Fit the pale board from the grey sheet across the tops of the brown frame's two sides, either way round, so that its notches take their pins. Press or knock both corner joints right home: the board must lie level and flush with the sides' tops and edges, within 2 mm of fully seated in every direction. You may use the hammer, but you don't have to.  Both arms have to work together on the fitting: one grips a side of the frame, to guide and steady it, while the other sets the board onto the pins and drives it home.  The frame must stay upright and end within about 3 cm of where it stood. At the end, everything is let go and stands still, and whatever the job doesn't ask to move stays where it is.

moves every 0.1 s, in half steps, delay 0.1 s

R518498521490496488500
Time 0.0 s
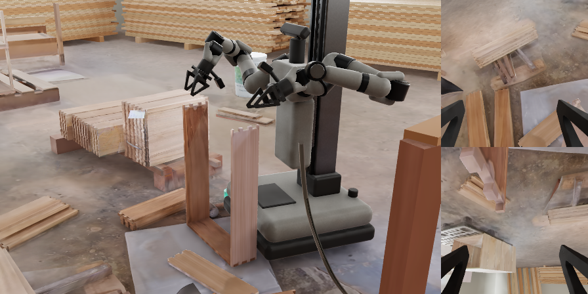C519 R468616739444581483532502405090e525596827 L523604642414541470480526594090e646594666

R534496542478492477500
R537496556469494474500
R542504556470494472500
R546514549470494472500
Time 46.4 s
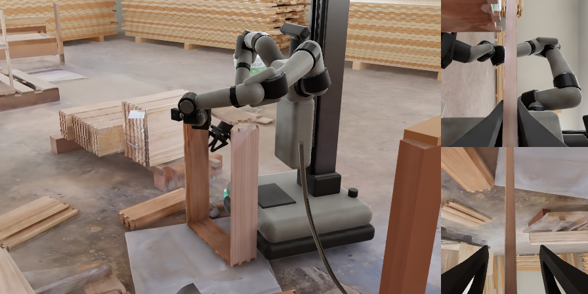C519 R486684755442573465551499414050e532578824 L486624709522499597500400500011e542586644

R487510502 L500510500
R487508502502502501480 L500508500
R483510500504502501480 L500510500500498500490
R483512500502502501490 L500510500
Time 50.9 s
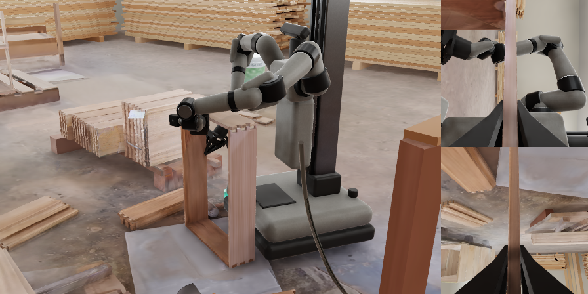C519 R482688755441573465550499413011e527581822 L485629708522500598498400500011e540589645

R509502488 L504502495
R509502493 L503502497
R508502496
R508502496
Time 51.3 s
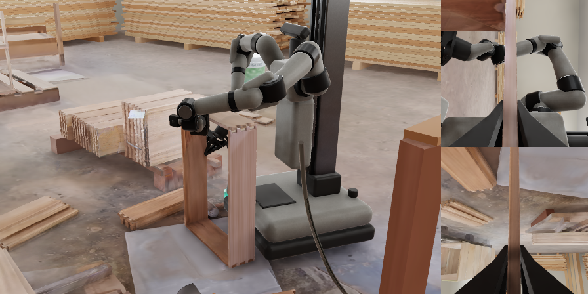C519 R482688754440572466549501413011e526581822 L485629707521500598498400500011e540589644

R508502496
R508502496
R508502496
R508502496
R508502496
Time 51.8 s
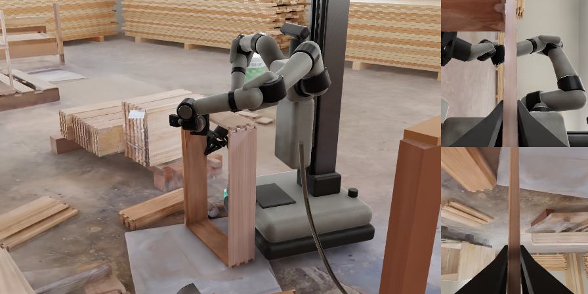C519 R482688754440572466549501413011e526581822 L485629707521500598499400500011e540589644

R508502495 L501500496
R509502493503498499490 L504498495
R509502493 L504500495
R508502495 L501502496
R508502495 L501504498
R508502496 L500508500
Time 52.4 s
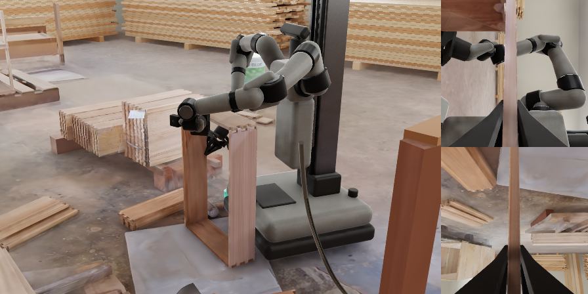C519 R482688754440572467550501413011e526582822 L485629706521500598499400500011e541589644

R508502496 L500510500501502503490
R508502496 L500514500
R508502496 L500518500
R508502496 L500522500497500503490
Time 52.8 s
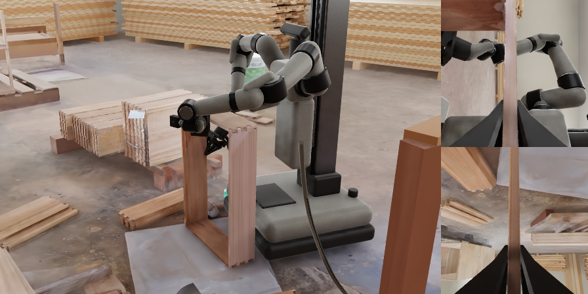C519 R482688753440572467550501413011e526582822 L485630706522499598500400499011e541590644

R510502497 L500524500
R508502496 L501524498
R508502496 L501520498
R507502498 L501518498
